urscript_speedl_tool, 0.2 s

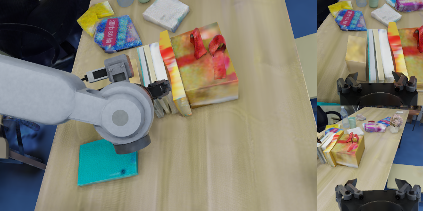R 249 450 150, -26 58 77, 95 1 31, 90. L -173 542 355, -10 77 63, 99 0 16, 82. Camera 710, -23 85 47, 97 26 0

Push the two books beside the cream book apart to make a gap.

speedl(in_tool([0.000, 0.000, 0.000, 0.00, 0.00, 0.00]), a=5) # right
rq_move(0) # right
speedl(in_tool([0.007, 0.000, 0.021, 0.02, 0.02, -0.02]), a=5) # left
rq_move(78) # left
